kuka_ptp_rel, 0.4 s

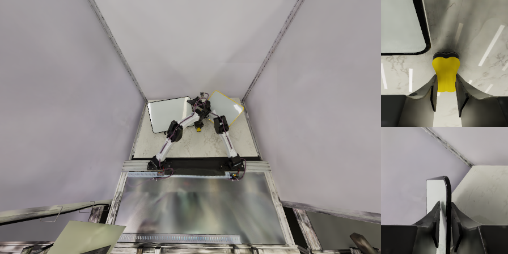R joints 21 160 123 54 -38 66, 592 59 159, 48 83 27, 59 -9 -80, 15. L joints -45 142 127 -68 -14 -59, 358 -34 32, 24 8 -97, 26 -96 -1, 27. Camera -165 16 949, 50 2 -86, 1 -100 -2

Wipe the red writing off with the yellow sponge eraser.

R: PTP_REL {A1 0.00, A2 0.00, A3 0.05, A4 -0.19, A5 0.00, A6 0.00}
R: GRIP(8.5)
L: PTP_REL {A1 -0.02, A2 0.00, A3 -0.06, A4 0.00, A5 0.00, A6 -0.04}
L: GRIP(0.0)
